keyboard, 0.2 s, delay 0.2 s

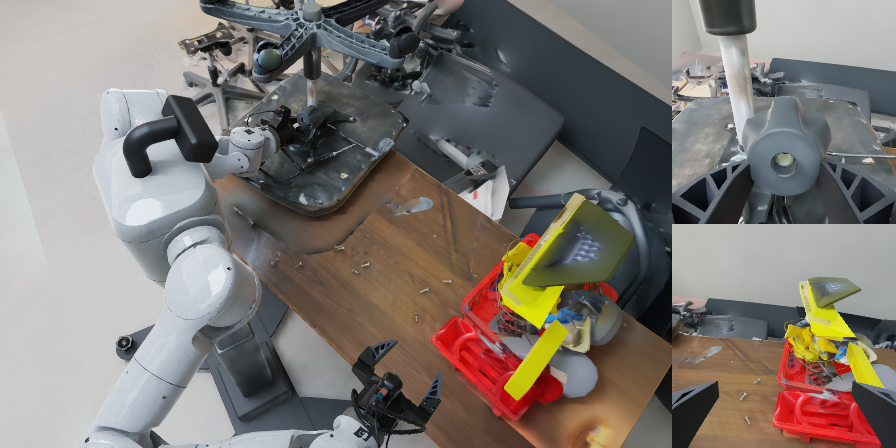R 142 884 265, 60 29 74, 78 -2 -63, 90. L -87 998 967, 49 41 77, 84 1 -54, 45. Camera 1216, 0 84 54, 100 0 0

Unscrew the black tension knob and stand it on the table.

R> x1 L> d37 f22 s25 k4 e4 j4 x4
